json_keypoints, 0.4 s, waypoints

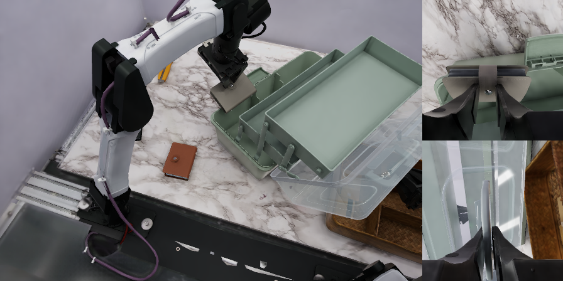R 263 -316 153, 87 46 -17, -12 -15 -98, 7. L 383 120 183, 33 20 -92, 80 -58 16, 19. Camera -119 0 714, 49 16 -85, 30 -95 -1
{"right": {"points": [158.8, -371.3, 174.2, 264.7, -313.8, 166.8, 261.4, -317.7, 139.9]}, "left": {"points": [343.8, 95.9, 293.2, 399.2, 108.3, 185.7, 367.8, 131.1, 179.3]}}

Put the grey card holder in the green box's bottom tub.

{"right": {"points": [158.7, -371.3, 174.2, 264.2, -314.2, 163.1, 261.8, -317.1, 143.5]}, "left": {"points": [326.2, 50.6, 241.4, 357.7, 70.6, 126.4, 333.4, 86.2, 126.1]}}
